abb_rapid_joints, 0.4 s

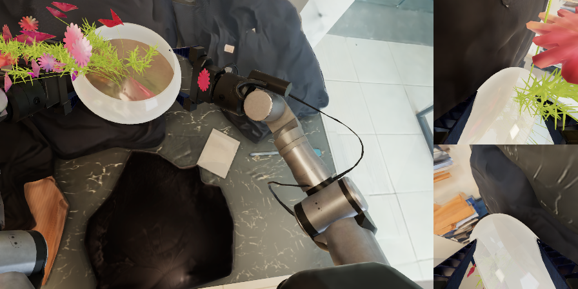R joints -72 -21 33 -41 -87 33 -20, 667 32 119, 65 60 -46, -58 -1 -82, 103. L joints -57 44 -13 -37 102 53 46, 656 255 117, 71 -54 -46, 57 5 82, 103. Camera 161 196 851, 35 -31 -88, -12 -95 29
T_ROB_R: MoveAbsJ [-71.7,-21.3,33.2,-41.5,-86.8,33.1,-19.9], vmax, fine, tool0;
T_ROB_R: g_MoveTo 102.6;
T_ROB_L: MoveAbsJ [-57.4,44.1,-13.2,-37.1,102.1,53.1,46.2], vmax, fine, tool0;
T_ROB_L: g_MoveTo 103.4;

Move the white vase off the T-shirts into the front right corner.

T_ROB_R: MoveAbsJ [-72.6,-19.8,32.5,-39.1,-88.5,33.5,-22.9], vmax, fine, tool0;
T_ROB_R: g_MoveTo 87.5;
T_ROB_L: MoveAbsJ [-56.9,43.6,-13.1,-38.3,102.2,53.0,46.0], vmax, fine, tool0;
T_ROB_L: g_MoveTo 86.8;
